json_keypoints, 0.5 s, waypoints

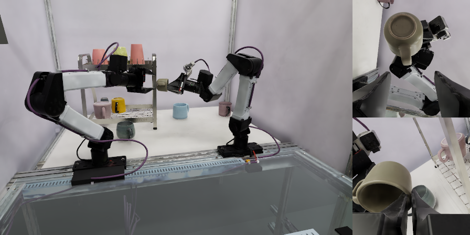R 279 -18 265, 37 90 24, 84 -22 -49, 5. L 203 66 305, 69 -70 -18, 15 -10 98, 58. Camera -824 188 469, 92 -22 -31, -23 -97 0
{"right": {"points": [234.7, -126.1, 236.4, 268.5, -15.6, 271.1, 289.7, -21.1, 258.7]}, "left": {"points": [120.5, 150.0, 326.3, 208.9, 61.6, 343.6, 197.5, 69.8, 266.6]}}

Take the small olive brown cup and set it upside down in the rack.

{"right": {"points": [235.6, -125.6, 239.2, 272.5, -16.2, 273.3, 289.4, -20.6, 263.5]}, "left": {"points": [120.7, 149.8, 323.1, 209.5, 61.0, 335.4, 196.2, 71.4, 259.4]}}
